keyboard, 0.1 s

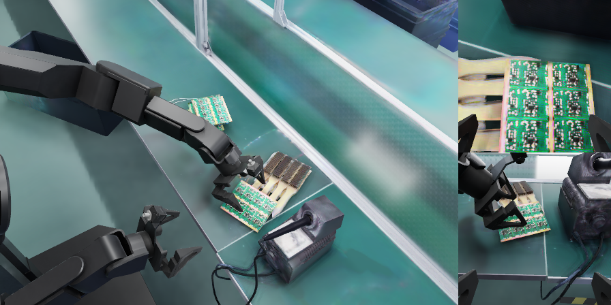R -94 736 402, 79 36 50, 54 -1 -84, 99. L 59 815 556, 56 76 -34, -61 9 -79, 99. Camera 863, 0 76 65, 100 0 0

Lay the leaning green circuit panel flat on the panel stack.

L> f3 s2
